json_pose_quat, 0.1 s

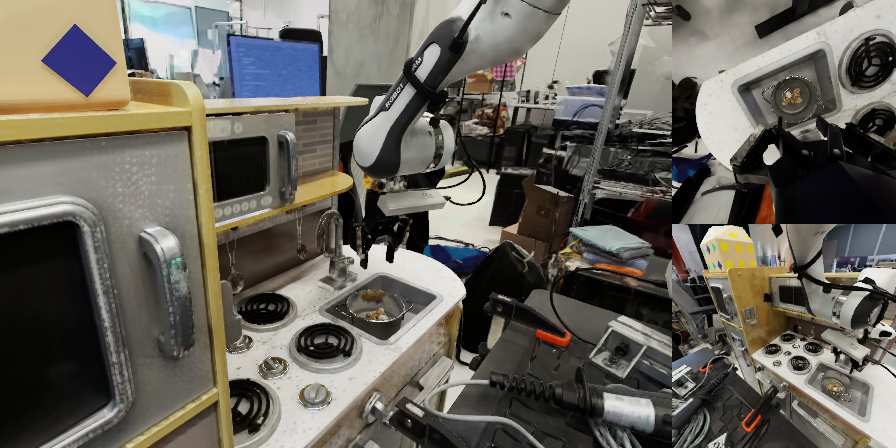R 651 -229 161, 2 0 -100, 33 94 1, 64. Camera 221 402 533, 61 -70 -35, -74 -67 4
{"arm": {"position": [0.651, -0.229, 0.161], "rotation": [0.008, 0.170, 0.985, 0.002], "gripper": 0.064}}

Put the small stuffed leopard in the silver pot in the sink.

{"arm": {"position": [0.641, -0.226, 0.166], "rotation": [-0.005, 0.170, 0.985, 0.008]}}
